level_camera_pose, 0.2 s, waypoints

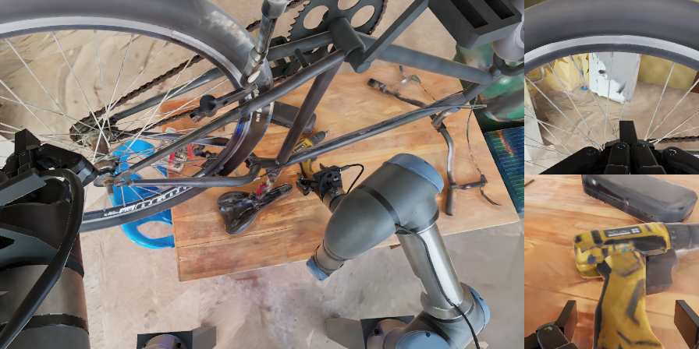R 168 1131 443, -33 58 75, 92 0 40, 82. L -246 324 157, -41 31 86, 89 -8 45, 0. Camera 1168, 0 94 35, 100 0 0
R542783361467558575592500540082 L439581289459531586589492545000

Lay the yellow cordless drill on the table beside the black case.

R544778355467558575592500540082
